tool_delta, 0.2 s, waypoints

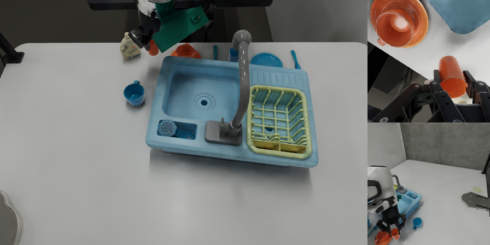R -91 492 509, -17 95 26, -76 4 -64, 38. Camera 590, 0 89 46, 100 0 0

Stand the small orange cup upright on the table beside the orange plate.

R494492539498500507462
